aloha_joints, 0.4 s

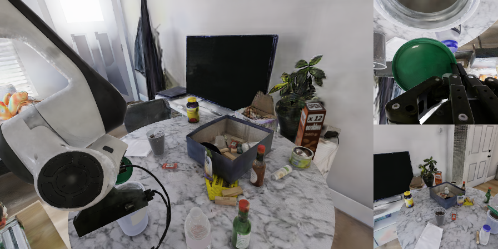R joints 103 22 -125 -171 82 109 -159, 300 42 205, 30 72 -63, -92 39 0, 4. Camera 170 -426 572, 65 60 -48, 64 -76 -8
[1.793, 0.377, -2.175, -2.985, 1.431, 1.895, -2.778, 0.04]

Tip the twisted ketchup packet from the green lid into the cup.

[1.794, 0.390, -2.154, -2.988, 1.438, 1.896, -2.772, 0.00]
